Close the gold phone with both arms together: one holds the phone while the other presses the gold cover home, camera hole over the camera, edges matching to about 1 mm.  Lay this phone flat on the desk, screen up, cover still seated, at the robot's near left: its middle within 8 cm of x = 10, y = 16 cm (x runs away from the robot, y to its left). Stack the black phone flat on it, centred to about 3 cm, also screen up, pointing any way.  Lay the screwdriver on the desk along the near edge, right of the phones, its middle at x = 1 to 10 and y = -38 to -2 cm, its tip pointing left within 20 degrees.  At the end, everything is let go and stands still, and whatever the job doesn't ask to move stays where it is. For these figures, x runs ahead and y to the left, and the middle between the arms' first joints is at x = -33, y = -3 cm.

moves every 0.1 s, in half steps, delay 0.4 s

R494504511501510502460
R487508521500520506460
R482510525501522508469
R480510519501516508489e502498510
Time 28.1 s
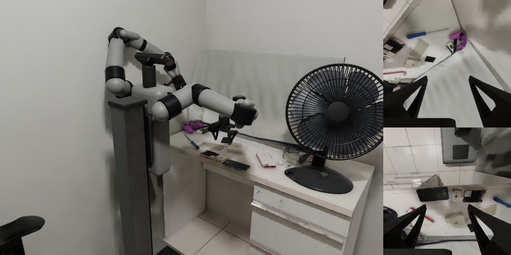C520 R541645590498600498426500568089e549580507 L490598665534584543469466589089e414516602

R480510519501518508500e502492510
R491504530504522505500
R495502535504524505500
R486508523502516506500
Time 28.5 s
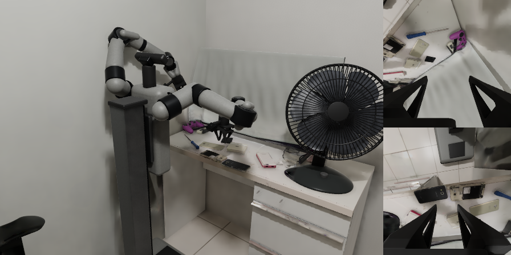C520 R540646593495600499435498576043e549582507 L490598665534584543469466589089e414516602

R485510521500518506500e503496512
R486512523501522508500e502492514
R489506532504524505500
R498498531505518502500
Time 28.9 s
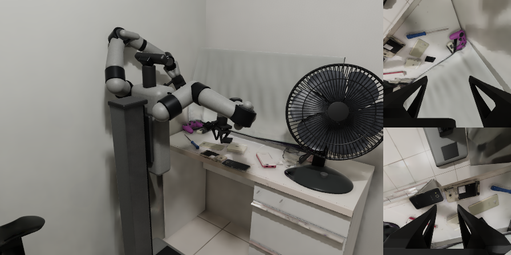C520 R537647598491600501446494584043e550583509 L490598665534584543469466589089e414516602

R484508524502516506500
R482510525501520508500e502502514
R479512528501522508500e502500516
R492504527503518503500
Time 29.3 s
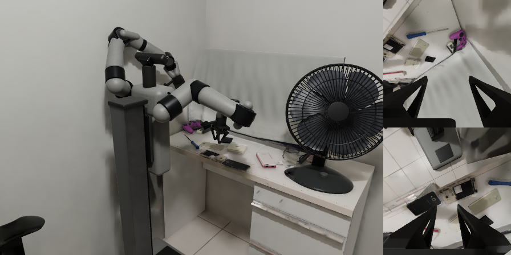C520 R535649601488599503460493591043e550583511 L490598665534584543469466589089e414516602

R498500531505518502500
R485508528505520507500
R480510530503524507500e500506517
R483512522502518506500e502498516
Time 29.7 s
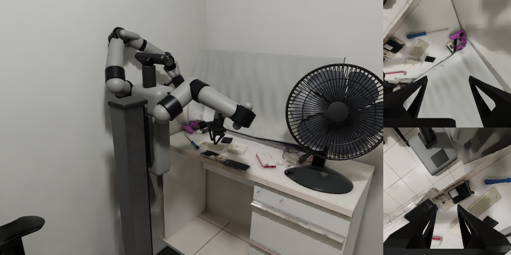C520 R531651605483598504472491596043e550585514 L490598665534584543469466589089e414516602

R487504527504516505500
R496502532504522505500
R484508530503524507500
R483510522502518506500
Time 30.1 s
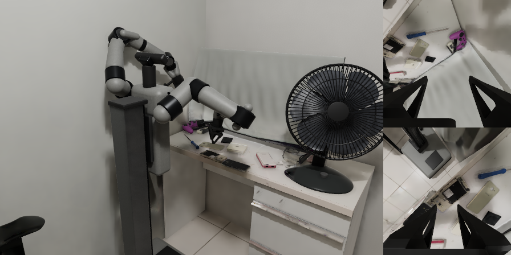C520 R528653609480598508487490599043e550586516 L490598665534584543469466589089e414516602

R481510523503518507500e501502519
R483510526503520507500e501502523
R485506532503522507500
R490502528502518506500
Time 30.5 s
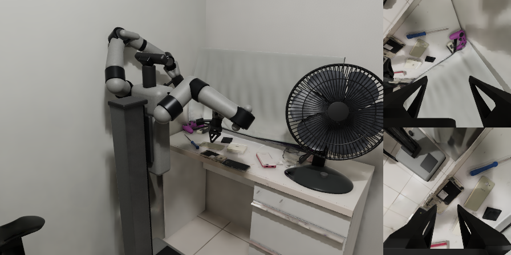C520 R527653615479597513503488599043e551589519 L490598665534584543469466589089e414516602

R481508523501518508500
R482510525501522508500
R478512526501524508500e498512527
R479512522501516508500e499502524
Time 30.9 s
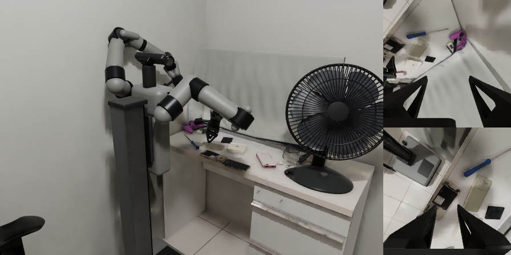C520 R525655620477596517516487598043e551591523 L490598665534584543469466589089e414516602

R484508524502516506500
R491502532504522505500
R482508529503524507500
R480510521501518508500
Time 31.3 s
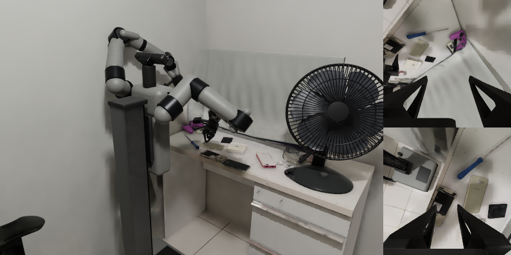C520 R522657623475595520530488595043e550594526 L490598665534584543469466589089e414516602

R482512520500518506500
R484512524500522506500e493520526
R479512528501522508500e492524529
R480510521501516508500
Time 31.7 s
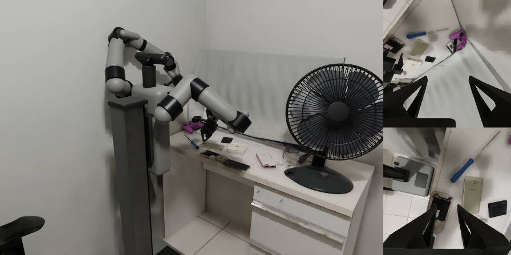C520 R520657628475594525543487590043e550597530 L490598665534584543469466589089e414516602

R484506524502518506500
R484510524500522506500
R478512526501524508500
R481508523503518507500
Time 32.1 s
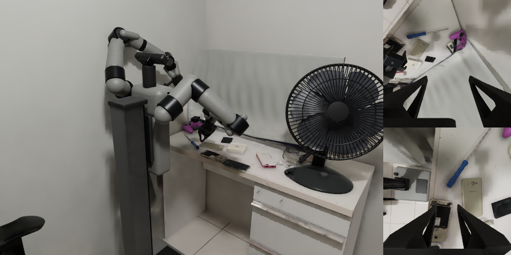C520 R517659633475592529556489582043e548602535 L490598665534584543469466589089e414516602

R482510520501518508500
R486512523501522508500
R481512527501524508500
R480512521500516506500
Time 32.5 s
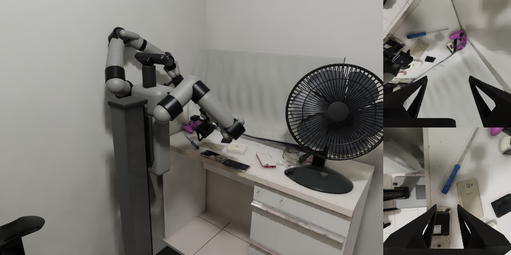C520 R515660637476591533567490574043e546608539 L490598665534584543469466589089e414516602

R480512521500514506500
R486510523500516504500
R480512525500516506500e476526527
R479512528502514506500
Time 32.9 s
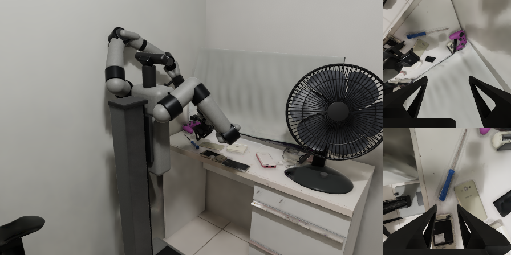C520 R513662641477590537577493564043e542615543 L490598665534584543469466589089e414516602

R485512526500514504500
R486510519500512504500
R488508518501510502500
R490510517501508502500
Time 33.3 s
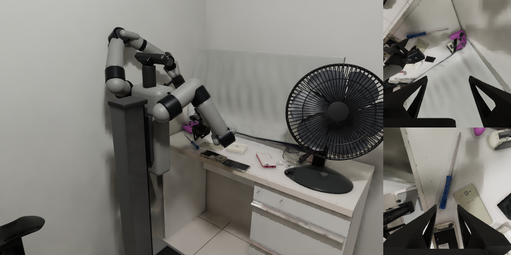C520 R510664645478589540583495556043e537620547 L490598665534584543469466589089e414516602

R490512517501508502500
R492510518500508500500
R493508516500508500500
R493506516502506499500
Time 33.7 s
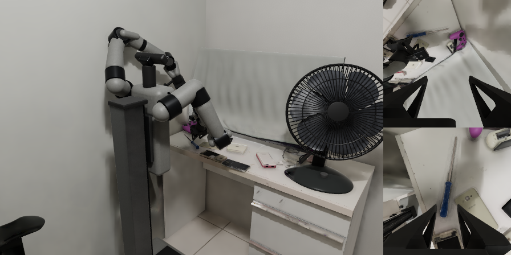C520 R507665649478588542587498550043e533624551 L490598665534584543469466589089e414516602

R495508513500506500500
R498508512500506500500
R497506510500506500500
R497506510
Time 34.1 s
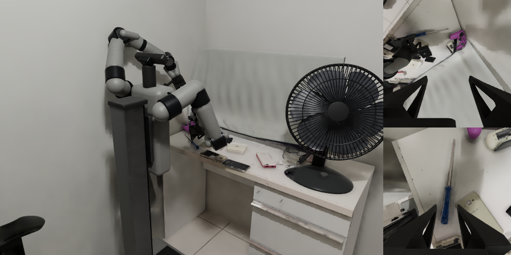C520 R505667652479588543589499546043e529627554 L490598665534584543469466589089e414516602

R497506510500506500500
R497506510
R497506510500506500500e497498510
R497506510e497498510
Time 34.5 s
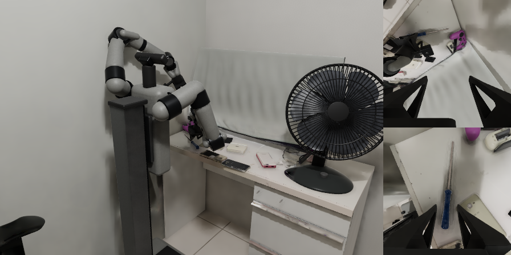C520 R504668654479588543590500544043e528628555 L490598665534584543469466589089e414516602

R493504509500502500500
R496500512502504499500
R494504511
R495506509500504500500
